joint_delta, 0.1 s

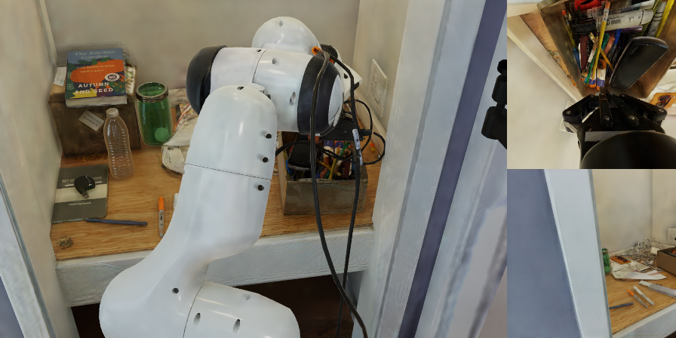R joints -21 40 -3 -98 1 168 -12, 734 -311 140, 46 -20 -86, 21 97 -11, 4. Camera -445 -40 961, 78 -5 -62, -7 -100 0

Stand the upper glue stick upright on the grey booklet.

R478531517550506477482501
